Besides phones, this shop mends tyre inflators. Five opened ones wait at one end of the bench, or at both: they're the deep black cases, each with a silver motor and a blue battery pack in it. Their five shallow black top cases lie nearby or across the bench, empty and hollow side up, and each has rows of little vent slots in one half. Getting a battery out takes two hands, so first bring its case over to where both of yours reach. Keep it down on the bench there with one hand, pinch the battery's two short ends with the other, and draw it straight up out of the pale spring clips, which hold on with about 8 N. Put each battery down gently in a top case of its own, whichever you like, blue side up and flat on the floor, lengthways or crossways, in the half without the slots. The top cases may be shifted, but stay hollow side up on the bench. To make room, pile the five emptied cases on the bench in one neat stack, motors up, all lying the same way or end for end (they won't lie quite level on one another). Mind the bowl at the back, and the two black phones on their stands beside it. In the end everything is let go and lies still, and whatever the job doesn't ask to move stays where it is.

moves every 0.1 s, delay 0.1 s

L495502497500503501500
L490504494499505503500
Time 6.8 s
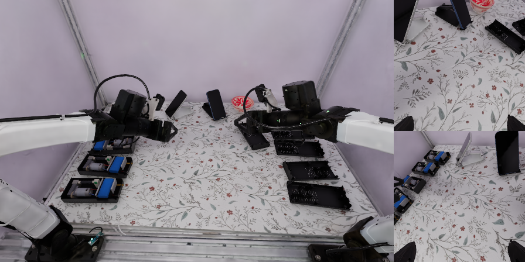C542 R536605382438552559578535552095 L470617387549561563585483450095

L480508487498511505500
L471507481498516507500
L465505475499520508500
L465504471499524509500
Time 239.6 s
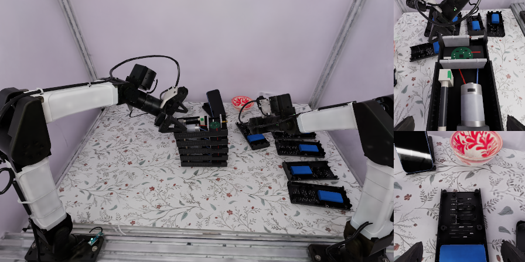C542 R560638419480564574596499527081 L486607387585553505502507400093

R501487497 L481480490501503496500
R501483499 L485481489501504496500
R500482501 L489482488501504496500
R500484501 L491483488501504496500
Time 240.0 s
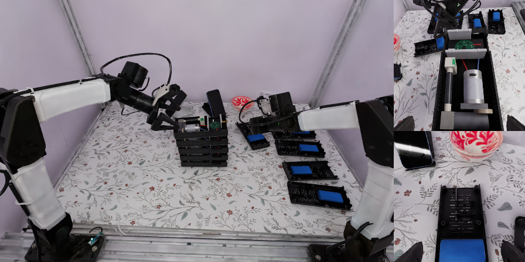C542 R560637418480567572596499527081 L481605388585553505502507400093

R500487501 L491483489501504496500
R500488501 L491482490501504496500
R500488501 L491481490501504496500
R500488501 L494481490502504495500
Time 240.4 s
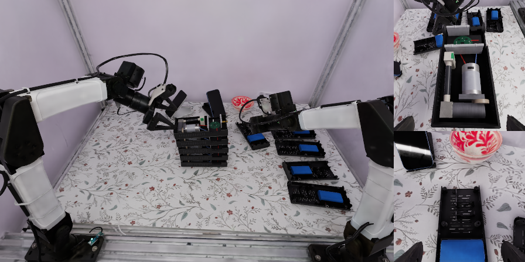C542 R560637418481567572596499527081 L478606387584554505502505400093

R500488502 L497480490502504495500
R500491502 L500479491503504495500
R500496501 L501479491503503495500
L501479492503503495500
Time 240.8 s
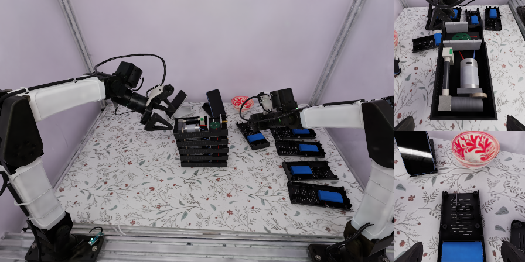C542 R560633418480565573596499527081 L477606387584554504501505400093

R500504499 L501479493503503495500
R500503499 L501482493502503495500
R500503499 L501487496501502496500
R500503499 L501494499
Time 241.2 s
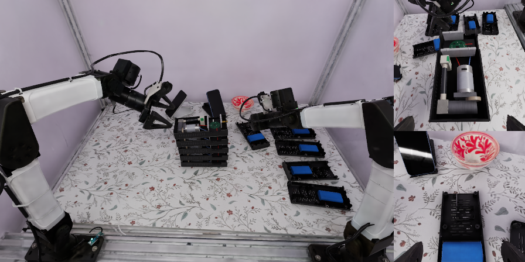C542 R560633418480565573596499527081 L477601385586551503499507400093

R500503499
R500503499
R500502500 L500502502
R500503499 L500502502
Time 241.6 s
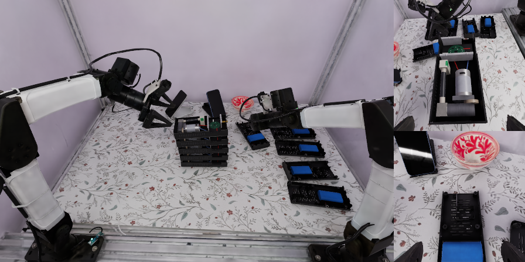C542 R560634418480565573596499527081 L477600385587549502499508400093

R501503499 L500502502
R501503500 L500502501
R501502500 L500502501
R500502499 L500502501
R500502500 L500502501
R500502500 L500502501
R500502500 L500502501
R500502500 L500502501
R500502499 L500502501
R500502499 L500502501
R500502499 L500502501
R500502499 L500502501
R500502500 L500502501
R500502500 L500502501
R500502500 L500502501
R500502500 L500502501
R500502500 L500502501
L500502501
R500502499 L500502501
L500502501
L500502501
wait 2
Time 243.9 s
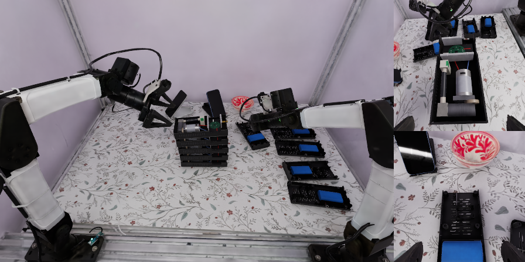C542 R560634418480565573596499527081 L477600385587549503499508400093

done
